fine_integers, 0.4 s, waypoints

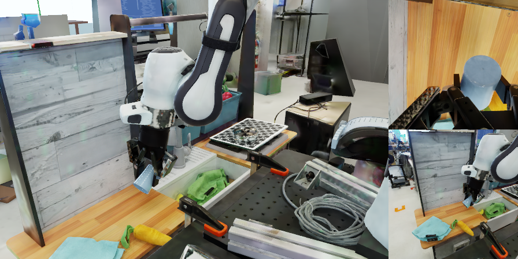R 571 51 111, 17 9 -98, -96 -22 -18, 45. Camera -7 520 554, 61 -69 -38, -75 -66 0
57062,5074,11088,-23178,18438,-1074,4458

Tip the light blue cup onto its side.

56835,8006,8704,-20166,18723,3289,510
